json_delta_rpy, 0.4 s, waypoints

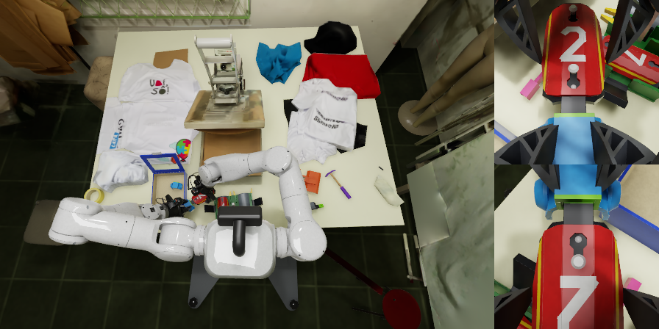R 228 212 114, -25 32 -91, 79 62 0, 68. L 175 280 133, 35 -45 -82, -79 -61 0, 30. Camera -15 -31 1343, 32 2 -95, 2 -100 -1

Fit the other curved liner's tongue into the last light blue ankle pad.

{"right": {"position": {"x": 4.0, "y": -7.8, "z": 17.4}, "rotation": {"roll": -0.1, "pitch": 0.1, "yaw": 0.2}, "grip": 0.87}, "left": {"position": {"x": 0.0, "y": 0.0, "z": -0.1}, "grip": 0.00}}
